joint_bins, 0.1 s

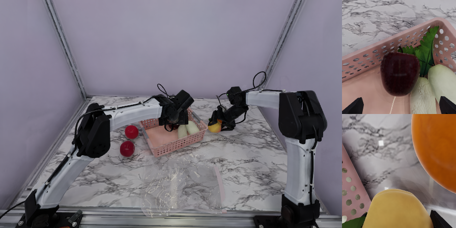R joints 11 123 92 -43 -26 19, 442 -238 44, 16 47 -87, -4 -88 -48, 71. L joints -52 141 129 -47 -28 -45, 430 -18 100, 66 -7 -75, 0 -100 9, 90. Camera -174 3 648, 76 -1 -65, 1 -100 2

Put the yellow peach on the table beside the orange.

128 128 127 128 128 127 243 129 132 130 130 129 129 248
